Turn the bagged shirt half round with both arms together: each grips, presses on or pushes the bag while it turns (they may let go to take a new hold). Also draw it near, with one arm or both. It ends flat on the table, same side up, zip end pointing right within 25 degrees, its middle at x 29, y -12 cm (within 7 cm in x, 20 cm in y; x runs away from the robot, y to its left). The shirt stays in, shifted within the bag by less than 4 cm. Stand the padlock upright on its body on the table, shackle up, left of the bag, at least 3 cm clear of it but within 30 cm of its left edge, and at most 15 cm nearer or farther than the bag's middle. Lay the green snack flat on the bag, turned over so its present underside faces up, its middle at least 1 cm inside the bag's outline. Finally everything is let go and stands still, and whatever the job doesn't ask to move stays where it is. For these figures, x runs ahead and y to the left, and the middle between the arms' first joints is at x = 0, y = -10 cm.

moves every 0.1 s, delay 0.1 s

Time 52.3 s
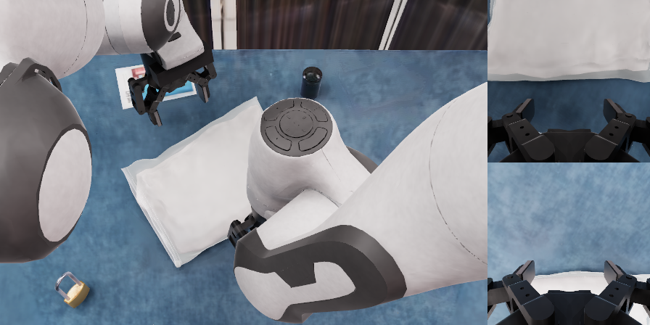C561 R513692324498600509416504446085e554545258 L476694378511598481416499445085e452570288

R490544503498500504500 L503539503
R486535509498501503500 L506530498
R483525516498501503500 L508520495
R481516520 L509511493
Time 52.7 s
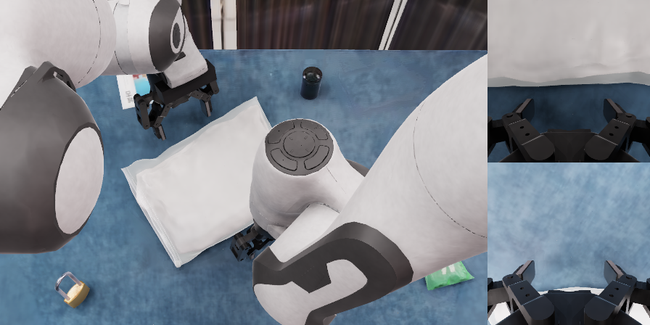C561 R513700324497600508416502446085e554548265 L477702376511598481416498445085e452573290

R483512518 L507506495
R486511515e489511517 L506504495
R488512512e488510515 L505503493
R488512512 L506502491
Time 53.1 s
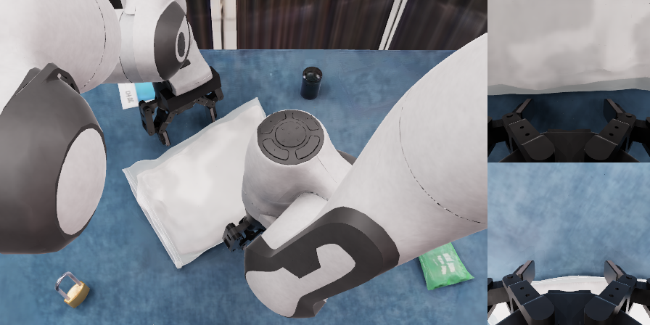C561 R510700328496600509416501446085e553549268 L478703375511598481416499446085e453573291

R488512513 L507501490
R489513513 L507501489
R491514512 L506500491
R493514510 L505501493
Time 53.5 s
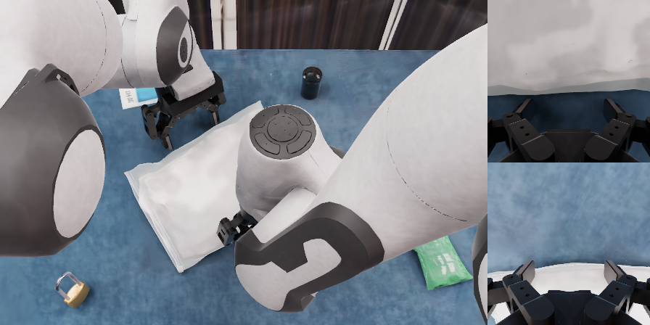C561 R508700329496600509416502446085e551549268 L479703373511598482416500446085e453572290

R493514510 L505501493
R493514510 L505501493
R493514510 L505501493
R493514510 L505501493
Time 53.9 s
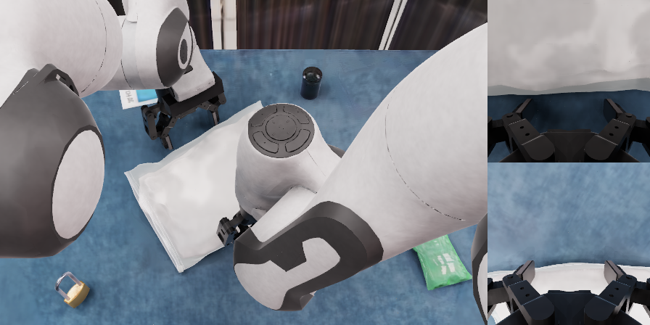C561 R508700329496600509416502446085e551550268 L479703373511598482416500446085e453572290

R493514509 L505501492
R493513509 L505501492
R494512510 L505501492
R494511510 L504501492
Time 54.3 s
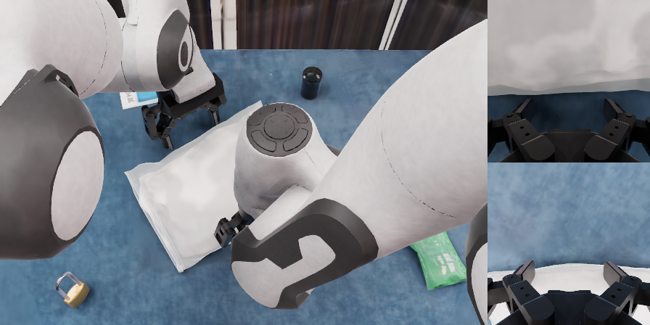C561 R508700329496600508416501445085e551550269 L480703373511598484416501446085e453572289

R494511510 L504501492
R494510510 L504501492
R494510510 L504501492
R501510511499492501500 L499501486499491501500
R507510513498484501500 L494501479500482501500
R512511514497478500500 L490501472501475502500
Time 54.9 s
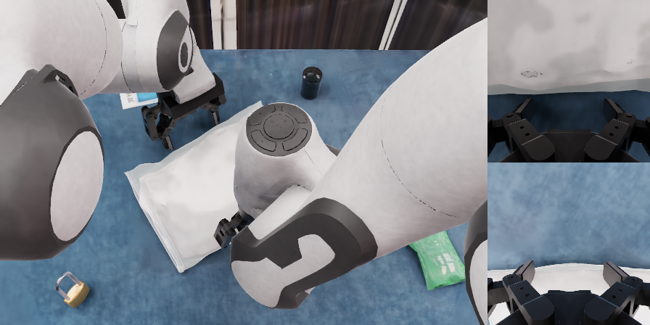C561 R509701330497600508420502440085e552550269 L479703373512598485419501442085e453570288

R514510515497475501500 L487500467501472503500
R511510516498474502500 L487499464501471503500
R509510516498474502500 L489498464502471504500
R506509517498474502500 L490498464502470504500
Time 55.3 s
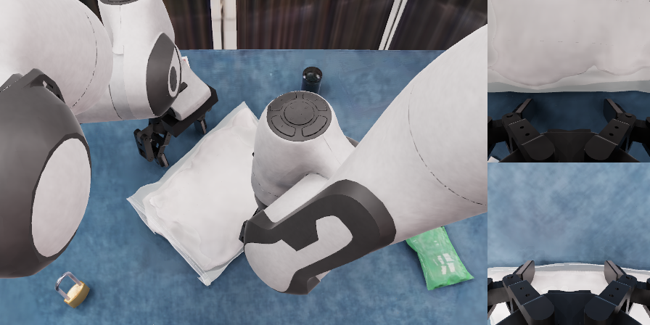C561 R516701332497600505439502421085e556550271 L475704365512599491438500422085e453565283

R503509518498473502500 L492498464502470504500
R501508519499472503500 L495498464501470504500
R499508519499472503500 L496497465501471504500
R497508520499472504500 L499497465501471504500
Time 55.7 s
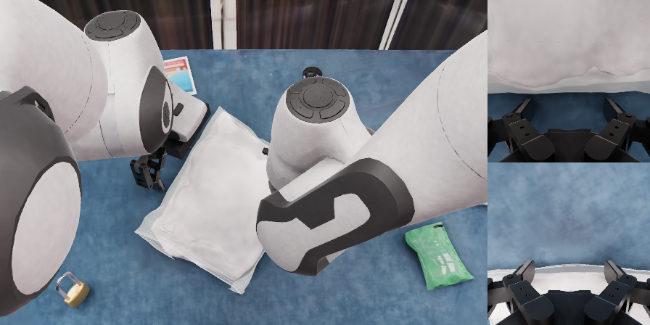C561 R520701336497600502464501407085e560551273 L471704355510599495463499407085e454560277

R495508519499472504500 L501497467502471503500
R492508519499472504500 L503497467501470502500
R490508519499472504500 L505496468501470502500
R488508519499472504500 L506496469501470501500
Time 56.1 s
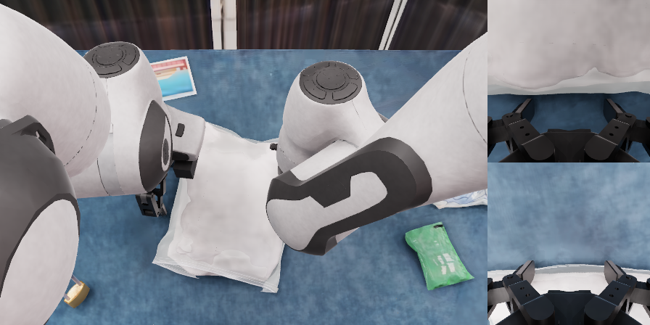C561 R523701340496600501492500400085e564553276 L470705344507600498491499400085e456555271

R486508518499471504500 L508495471501471501500
R484508518499471505500 L511495472502471500500
R483508517498472506500 L512495473502471500500
R481508515498472507500e517519522 L514494475502471501500
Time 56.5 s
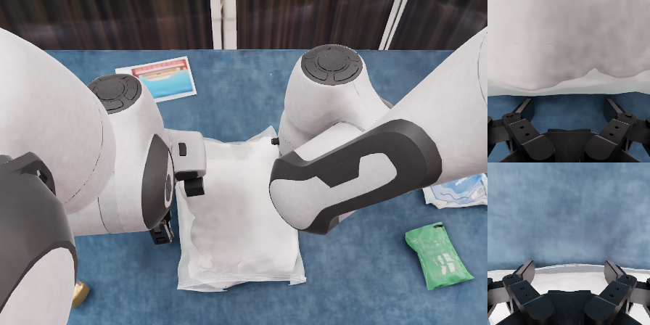C561 R523701345495600499517500402085e567555279 L470705335506600499517498401085e457553267

R480508514497472508500e518520523 L515494476501471501500
R479509512496472509500 L517494479501471502500
R478508511495473510500 L518494481502471502500
R477508510493473511500 L518494483502472502500
